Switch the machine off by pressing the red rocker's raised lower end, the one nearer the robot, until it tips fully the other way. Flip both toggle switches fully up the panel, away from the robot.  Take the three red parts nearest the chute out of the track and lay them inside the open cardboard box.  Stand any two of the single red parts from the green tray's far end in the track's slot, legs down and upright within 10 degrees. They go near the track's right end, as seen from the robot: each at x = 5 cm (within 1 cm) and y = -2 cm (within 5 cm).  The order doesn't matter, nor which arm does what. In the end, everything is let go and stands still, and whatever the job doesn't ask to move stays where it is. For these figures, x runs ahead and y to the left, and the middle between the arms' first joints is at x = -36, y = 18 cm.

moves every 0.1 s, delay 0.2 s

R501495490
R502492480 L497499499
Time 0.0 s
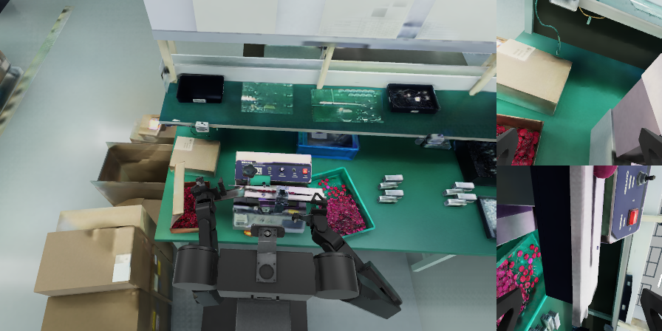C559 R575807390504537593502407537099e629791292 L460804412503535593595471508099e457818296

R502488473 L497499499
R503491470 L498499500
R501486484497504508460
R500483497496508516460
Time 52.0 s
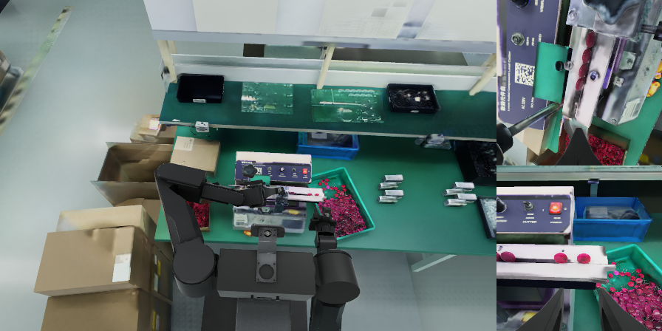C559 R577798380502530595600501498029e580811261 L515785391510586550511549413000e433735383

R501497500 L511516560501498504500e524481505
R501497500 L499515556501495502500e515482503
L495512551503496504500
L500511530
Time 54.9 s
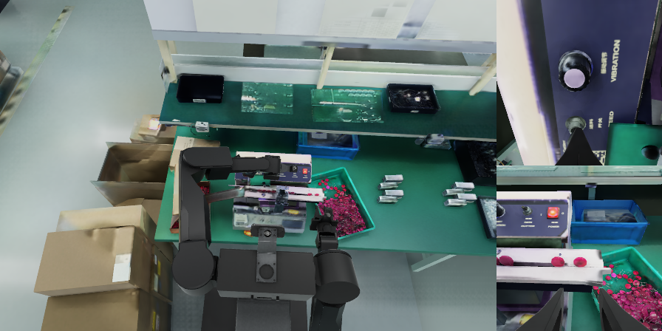C559 R578796379503529596600501497029e580811261 L526797423501590544494544410000e455721388

L495489507503497499500
L495486503503497499500
L498482496503498499500
L498479492
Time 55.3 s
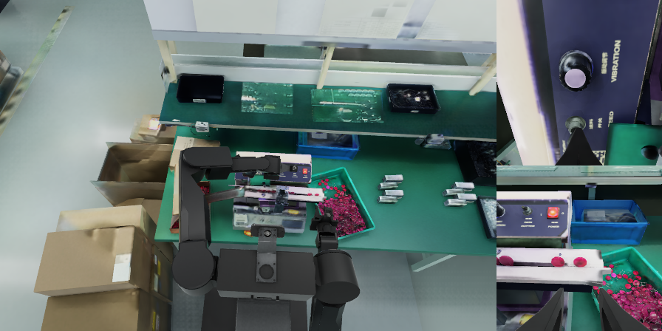C559 R578796379503529596600501497029e580811261 L526797423501590544494544410000e455721388

L513484492
L527494490
L531503487e527498503
L537505486498503499500e533499502
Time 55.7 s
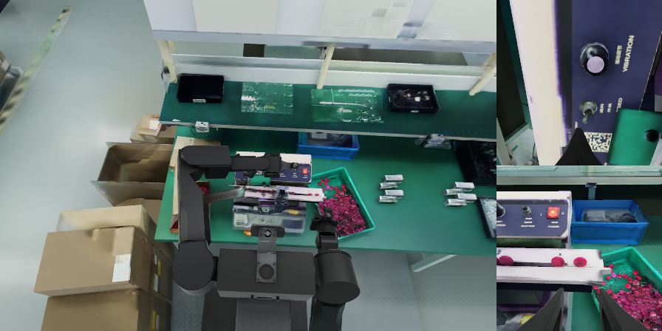C559 R578796379503529596600501497029e580811261 L526791423499588548499548412000e454718388

L531506493
L530505496
L533510494
L535513495
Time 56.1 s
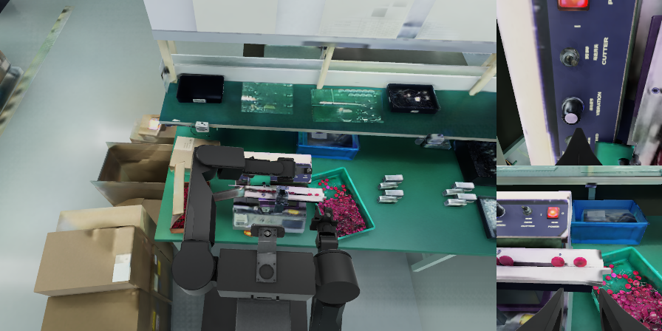C559 R578796379503529596600501497029e580811261 L541791418502588547497547412000e468719389

L523517499
L510517502
L498516506
L495516508
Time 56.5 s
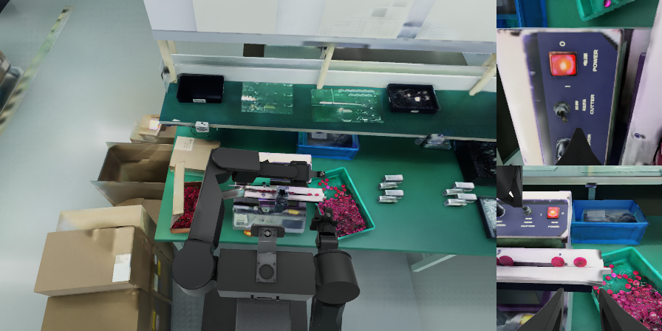C559 R578796379503529596600501497029e580811261 L553793416503588547496547412000e479721388

L496513506
L497511505
L498505506
L499501508
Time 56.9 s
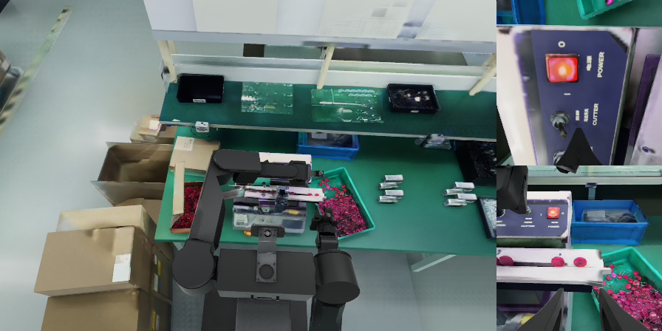C559 R578796379503529596600501497029e580811261 L553797418502589546497546411000e480723388

L500496510
L500492513
L499491516
L497488520502498499500
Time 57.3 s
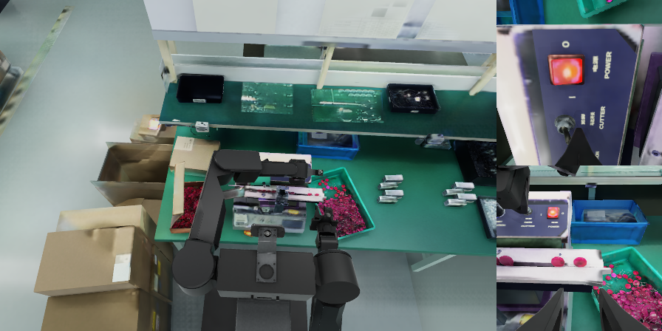C559 R578796379503529596600501497029e580811261 L553798420501589545495545411000e481723387

L496490517502497499500
L496491514502497499500
L497490513502497499500
L497489512502497499500
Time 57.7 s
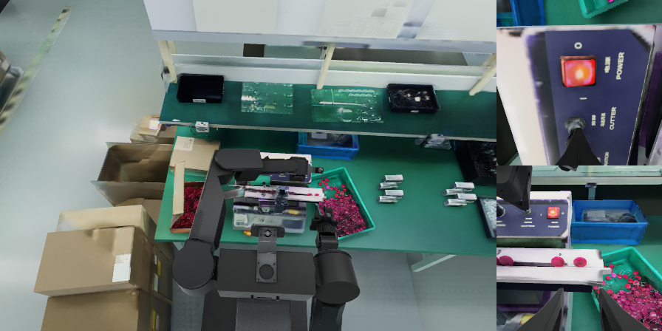C559 R578796379503529596600501497029e580811261 L553797422501590544494544411000e482722387

L496487507502497499500
L496485504503497499500
L499484502503499499500
L499483497
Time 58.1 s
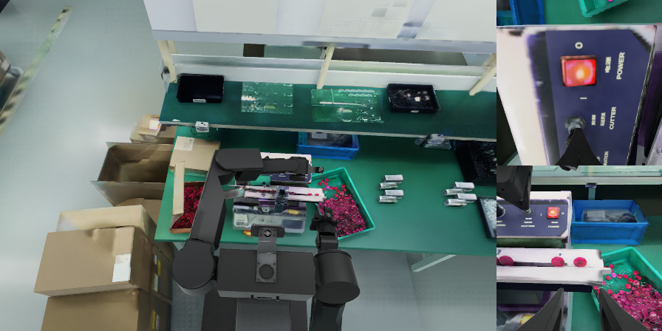C559 R578796379503529596600501497029e580811261 L553797422500590544495544410000e482722387

L498482493
L498486495
L498494496
L498501496
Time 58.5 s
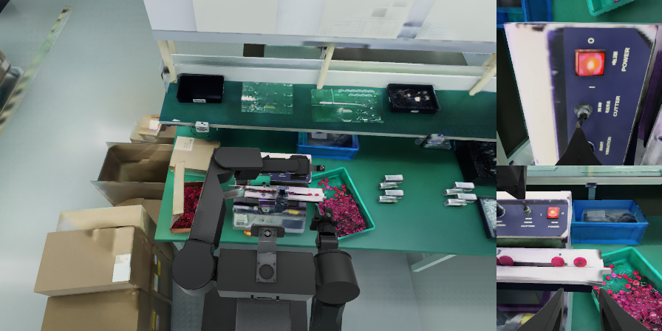C559 R578796379503529596600501497029e580811261 L553791422500588547497547412000e481719387

L498501497
L498502498
L498502498
L498500498
hold
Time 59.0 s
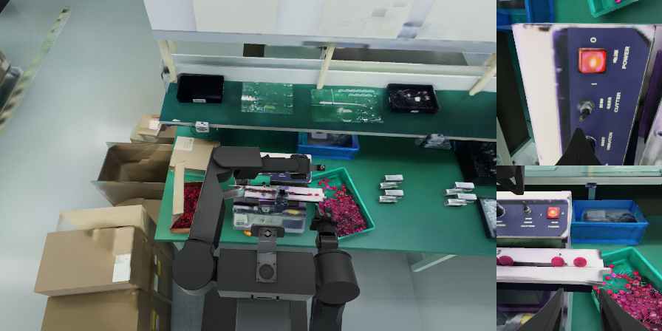C559 R578796379503529596600501497029e580811261 L553790421500588547497547412000e481718387

hold
hold
hold
R491504513495501498500
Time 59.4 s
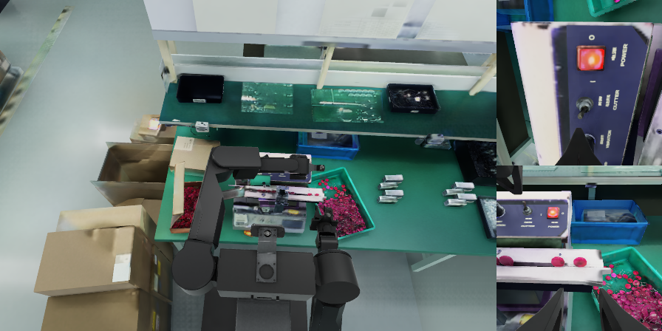C559 R578796379503529596600501497029e579811262 L553790421501588547497547412000e480718387

R483507525489503497500
R473501535492501500500
R471504533492500501500
R481510521492501499500
R484506516496500500500e499504523
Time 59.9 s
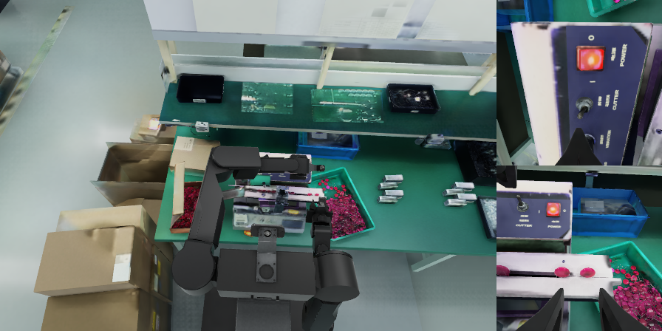C559 R575797386507539592600496494029e576815273 L553790421501588547497547412000e480718387

R489505508e504501512
R491504505
R497503503
R496502503
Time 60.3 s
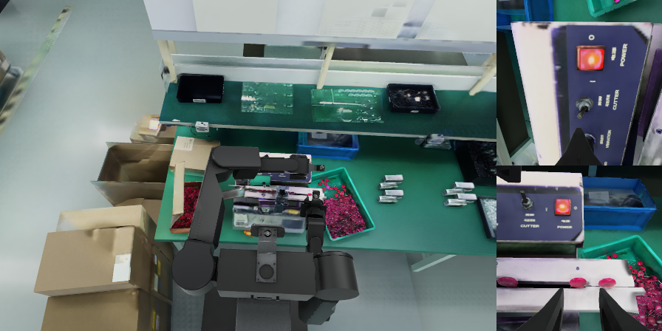C559 R570799392509546589600496492029e574817282 L553790421501588547497547412000e480718387

R496502502
R496502503
R497502502
R498501501
hold
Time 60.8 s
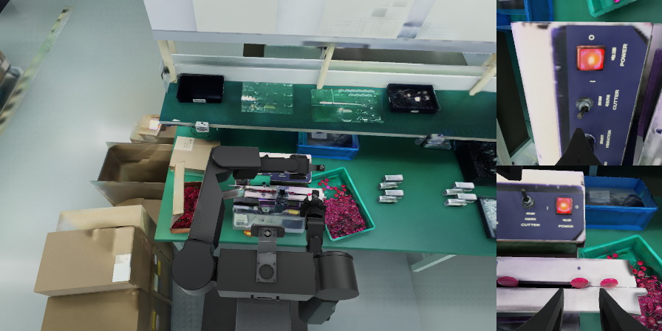C559 R570799392509546588600495493029e574817283 L553790421501588547497547412000e480718387

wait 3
R501506507500500505500
R502512515500500509500
R504514516499500506500
R508512513e508500509
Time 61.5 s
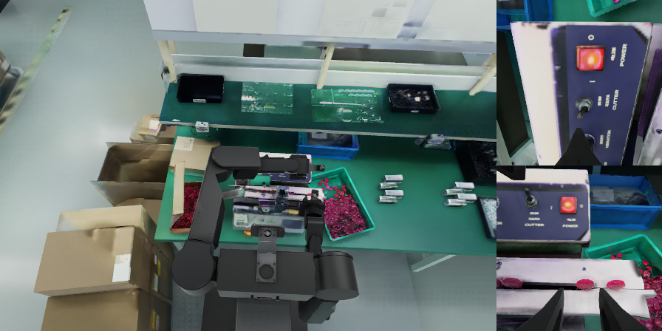C559 R568801394505546588600499495029e574817284 L553790421501588547497547412000e480718387

R505508507e509499505
R504505504
R499501502
hold
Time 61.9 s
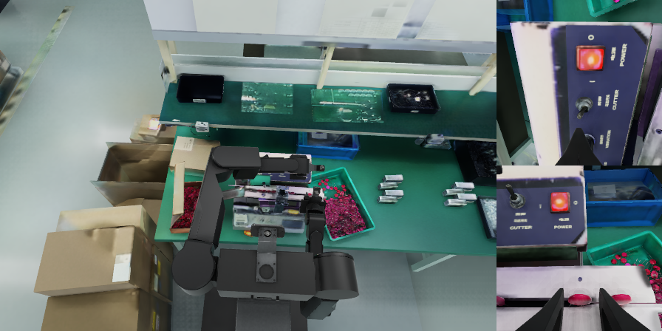C559 R570805398505547588600502493029e576817286 L553790421501588547497547412000e480718387

R500499501501500500495
R500499500501500500495
R499500500500500501494
R500500500500500500494
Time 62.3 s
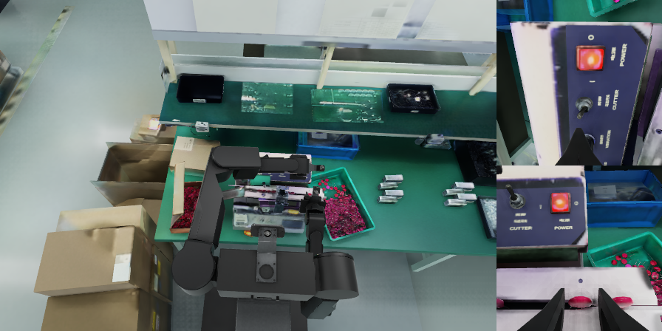C559 R570805399505547588600502493026e576817287 L553790421501588547497547412000e480718387

R500500500500500500494
R500500500500500500494
R500500500500500500494
R500500500500500500495
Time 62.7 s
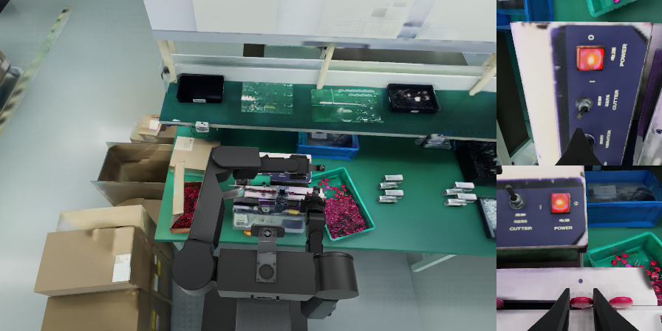C559 R570805399505547588600502493019e576817287 L553790421501588547497547412000e480718387

R500500500500500500507
hold
hold
hold
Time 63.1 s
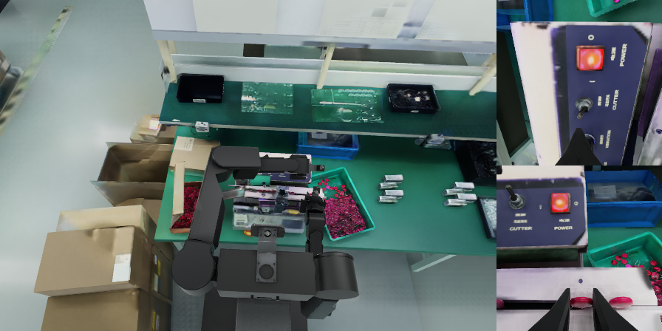C559 R570805399505547588600502493018e576817287 L553790421501588547497547412000e480718387

hold
R500498500
R500496500
R500494500500500492500
R499494500500500484500
R498495500500499482500
R498497500500499482500
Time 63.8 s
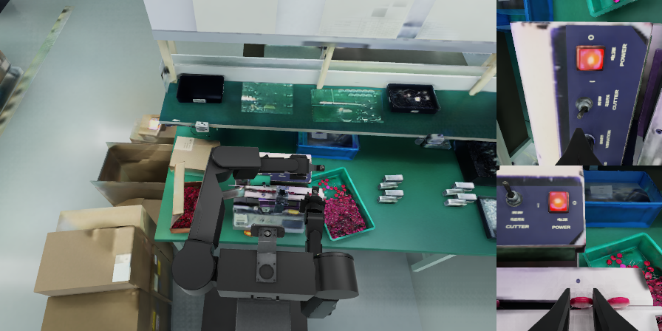C559 R571805399510547587600494492018e576817287 L553790421501588547497547412000e480718387

R499500501501499489500
R498503501
R501506500
R501506499
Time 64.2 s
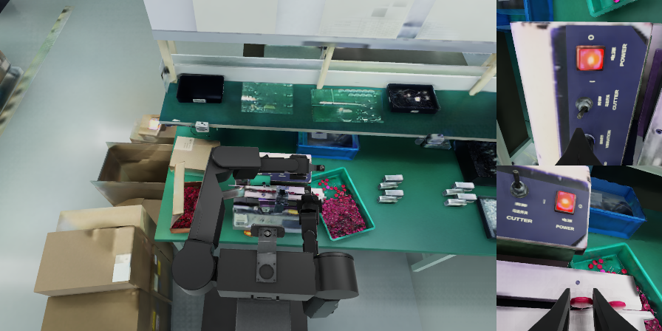C559 R570804399518545588597475493018e578817288 L553790421501588547497547412000e480718387

R501506499
R501506499
R501506499
R501505499
